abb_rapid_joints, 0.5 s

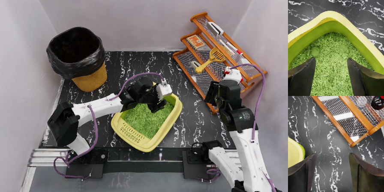R joints 11 41 59 -52 18 14, 221 -310 273, 83 -18 -53, -22 -98 0, 55. L joints -53 91 65 -9 16 16, 237 -75 173, 25 -80 -54, -96 -26 -7, 55. Camera -185 3 956, 50 1 -86, 1 -100 -1
T_ROB_R: MoveAbsJ [10.6,41.4,58.5,-51.9,18.2,14.0], vmax, fine, tool0;
T_ROB_R: g_MoveTo 55.3;
T_ROB_L: MoveAbsJ [-53.3,90.9,65.3,-8.7,15.9,15.9], vmax, fine, tool0;
T_ROB_L: g_MoveTo 55.2;

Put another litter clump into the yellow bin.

T_ROB_R: g_MoveTo 55.6;
T_ROB_L: MoveAbsJ [-50.7,94.5,61.1,-3.7,24.9,24.4], vmax, fine, tool0;
T_ROB_L: g_MoveTo 55.7;
